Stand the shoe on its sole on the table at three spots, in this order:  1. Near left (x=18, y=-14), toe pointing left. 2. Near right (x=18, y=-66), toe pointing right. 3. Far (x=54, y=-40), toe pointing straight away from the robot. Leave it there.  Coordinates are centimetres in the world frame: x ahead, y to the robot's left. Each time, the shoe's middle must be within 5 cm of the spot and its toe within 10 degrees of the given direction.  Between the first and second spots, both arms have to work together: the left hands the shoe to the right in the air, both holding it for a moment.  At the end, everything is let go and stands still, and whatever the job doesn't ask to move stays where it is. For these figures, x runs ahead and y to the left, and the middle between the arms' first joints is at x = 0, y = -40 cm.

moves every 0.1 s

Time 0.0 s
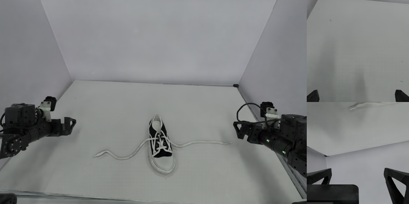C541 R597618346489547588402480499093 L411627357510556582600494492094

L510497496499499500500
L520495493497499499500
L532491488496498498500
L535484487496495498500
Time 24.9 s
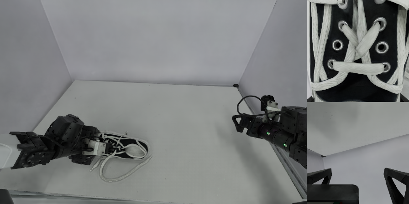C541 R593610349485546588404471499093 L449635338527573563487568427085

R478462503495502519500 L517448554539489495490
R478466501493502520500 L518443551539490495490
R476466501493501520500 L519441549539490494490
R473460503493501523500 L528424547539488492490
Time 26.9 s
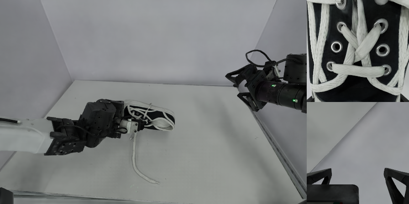C541 R572575354463541584436423509093 L475605352523541588485591462085

R477470503495500518500 L512412516514482482490
R484480502495500514500 L503426515513483483490
R477471504495500518500 L507417513512482484490
R482479501496499514500 L501429513512483484490
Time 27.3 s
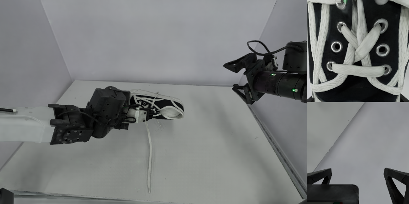C541 R567568356459538583448416512093 L482594353521539590490592462085

R476472503495500519500 L507417512512482484490
R482479501496499514500 L500427512513483483490
R477471503495500519500 L505416512512481483490
R483478501496500514500 L499427511512483483490
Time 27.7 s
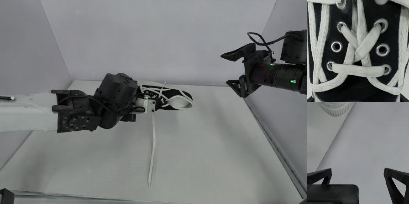C541 R562561358455534582460410515093 L488584353519539590493592462085

R478471503495500518500 L503417511512481483490
R483479502496499513500 L496429510513483483490
R479472504495500517500 L500419510512482484490
R480475503496500517500 L499421509512482483490
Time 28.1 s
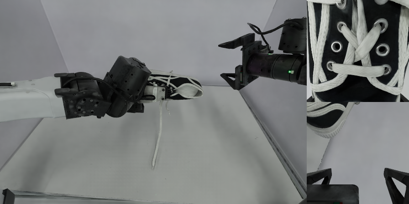C541 R557555359451530582473405518093 L493574353517539591497592461085

R483479501497499514500 L495429510512482485490
R486481501497500512500 L492431509513483484490
R491484501499500509500 L484445509512484486490
R492485501500499507500 L483449511513484487490
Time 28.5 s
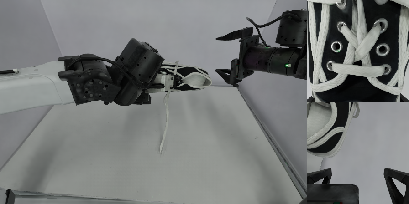C541 R553551360449528581482404522093 L497567352515539591499592460085

R494490499500499504500 L483452510513485486490
R496491500501499503500 L483452510514486486490
R496491500 L484450510514486485490
R496491500 L485449511515486484490
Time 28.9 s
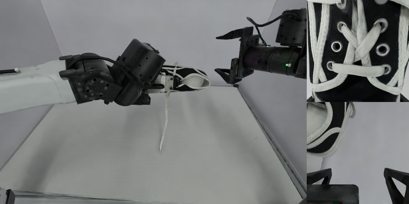C541 R553551360448527581484404522093 L496567352513539591500592460085

R496492499 L485451511514487484490
R496494499 L486459509513488487490
R497496499 L488470507510490490490
R498498500 L490477504508493493490
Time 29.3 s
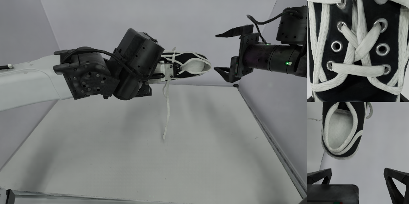C541 R552549360447526581485404522093 L495560354510532594510594467085

R500498500 L492481503506495495490
L494485502505497496490
L495489500503498498490
L496493499
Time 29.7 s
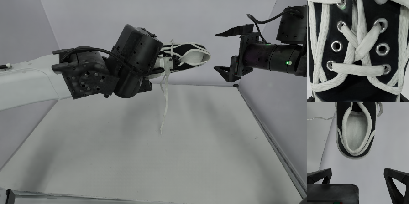C541 R552549360447526581485403521093 L494556355507527596515595473085

L497497499
hold
L501503500
L501504500
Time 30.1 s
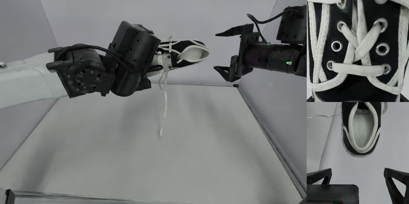C541 R552549360447525581485403521093 L493554355507526596517595474085

L501504500
L501504500
L501504500
L501504500
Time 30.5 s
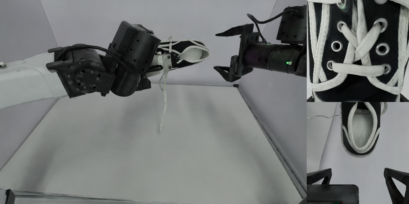C541 R552549360447525581485403521093 L493554355507526596516595474085

L501504500
L501504500
L501504500
L501504500
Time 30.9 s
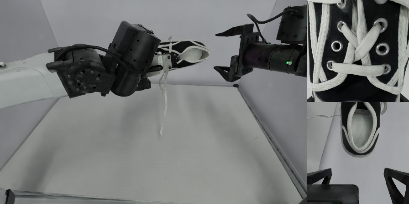C541 R552549360447525581485403521093 L493554355507526596516595474085

L501504500
L501504500
L501504500
L501503500
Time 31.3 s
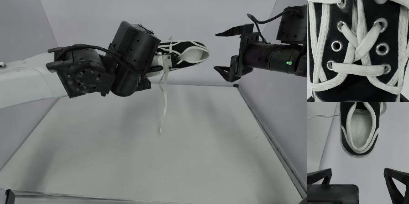C541 R552549360447525581485403521093 L493555354507526596515595473085

L500503500
L500502500
hold
hold
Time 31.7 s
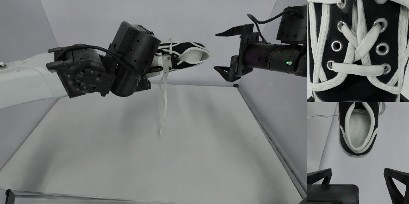C541 R552549360447525581485403521093 L493555354507527596515595473085

hold
hold
R494502508499502499500
R488504516498503498500
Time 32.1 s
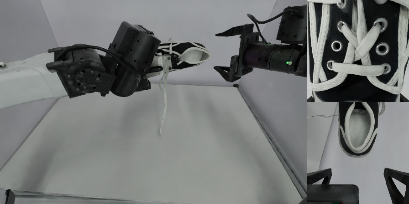C541 R552549360447526581485403521093 L493555354507527596515595473085

R480505522497504497500
R474505526496505496500
R482503519497506497500
R485502510498505497500
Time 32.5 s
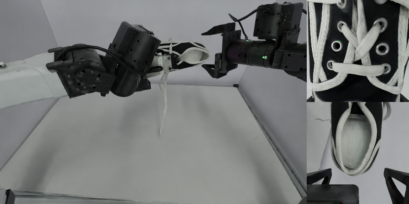C541 R544551366448529581483404524093 L493555354507527596515595473085

R488503502498505498500
R490501501499504498500
R488502500498504498500
R490503501498504498500
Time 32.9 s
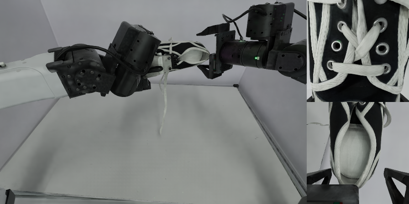C541 R540550365449529581483404524093 L493555354507527596515595473085

R489503500498504498500
R492503500498503498500
R493504501498503498500
R494504502498503498500
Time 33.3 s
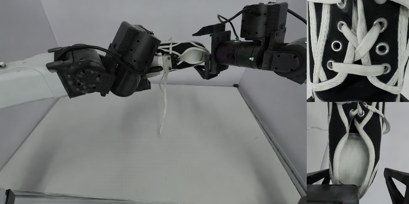C541 R537551364450529581483404524093 L493555354507527596515595473085

R493504501498503498500
R491504500498503498500
R492503500499503498500
R496503501499503498500
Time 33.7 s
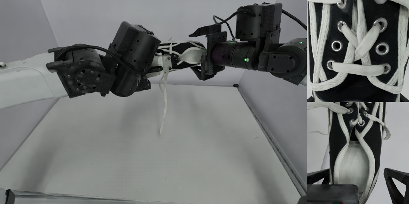C541 R534551363450530581483405524093 L493555354507527596515595473085

R499503503499503498500
R501502504499503498500
R500502503499503498500
R500502503499502498500
